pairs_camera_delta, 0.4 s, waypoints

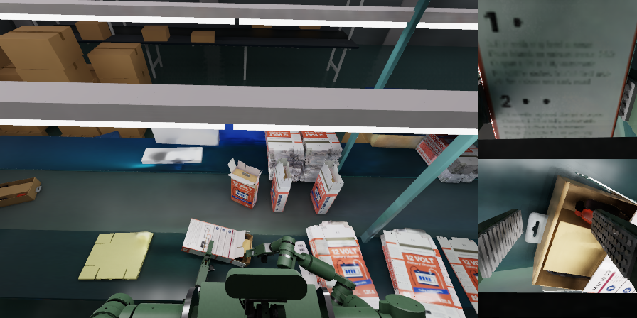R 71 515 1165, -39 51 77, -91 -13 -39, 67. L -156 470 1197, 18 -70 69, -26 64 72, 68. Camera 1292, 1 -69 -72

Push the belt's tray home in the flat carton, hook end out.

R: position x=+30 y=-4 z=+25 rotation rx=+26.3 ry=-29.1 rz=-15.1 grip=+2 | L: position x=+0 y=-1 z=+0 rotation rx=+0.2 ry=+0.2 rz=-0.3 grip=-11
